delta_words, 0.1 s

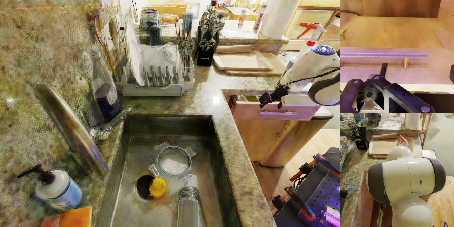R 523 542 641, -1 97 25, -100 -1 0, 89. Camera 662, 2 68 73, 100 -2 0

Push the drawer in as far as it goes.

R right 2 up 40 near 20 tipaway 0 open 1
